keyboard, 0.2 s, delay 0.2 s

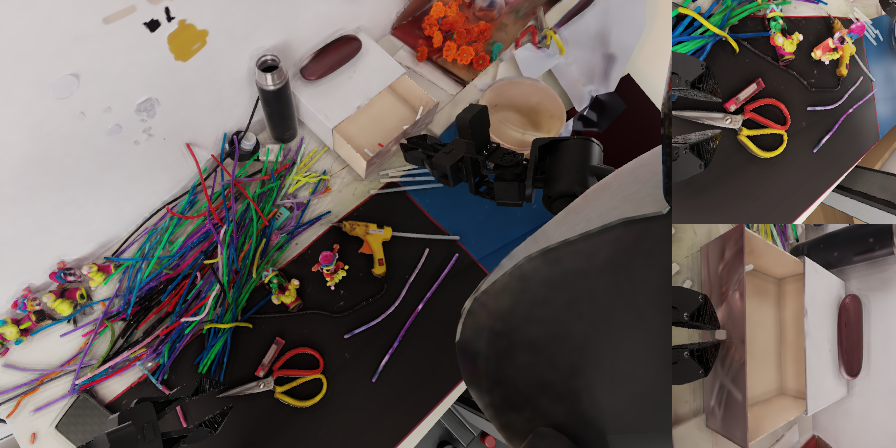R 151 705 415, -55 56 62, 75 1 66, 10. L -191 670 -87, 66 70 28, 37 2 -93, 29. Camera 754, 0 95 31, 100 0 0

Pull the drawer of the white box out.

R> w1 x10 L> f8 e1 x1
